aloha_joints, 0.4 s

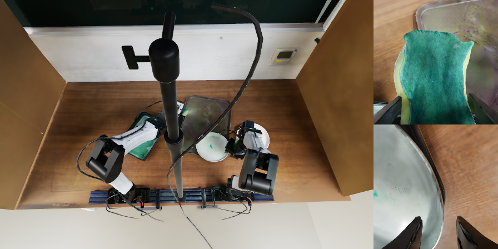R joints -15 78 38 -50 -15 21, 200 -254 54, 6 25 -97, -56 -80 -24, 29. L joints -37 91 59 -12 -9 -7, 365 10 159, 65 -30 -69, -41 -91 0, 57. Camera -169 -26 1000, 50 -1 -87, -2 -100 0
[-0.641, 1.587, 1.025, -0.203, -0.154, -0.125, 0.59, -0.270, 1.360, 0.659, -0.881, -0.256, 0.366, 0.30]

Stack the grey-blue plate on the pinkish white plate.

[-0.641, 1.587, 1.025, -0.203, -0.154, -0.125, 0.56, -0.264, 1.409, 0.632, -0.828, -0.252, 0.374, 0.31]
